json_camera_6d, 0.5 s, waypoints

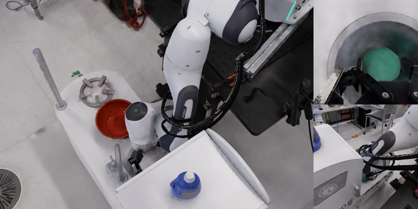R -24 226 1478, 11 60 79, -84 48 -25, 74. Camera 1381, 0 -46 -89
{"arm": {"position": [-0.024, 0.226, 1.478], "rotation": [0.529, 0.635, -0.562, -0.841, 0.481, -0.248], "gripper": 0.074}}

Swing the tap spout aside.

{"arm": {"position": [-0.030, 0.195, 1.441], "rotation": [0.529, 0.633, -0.565, -0.841, 0.479, -0.250], "gripper": 0.083}}
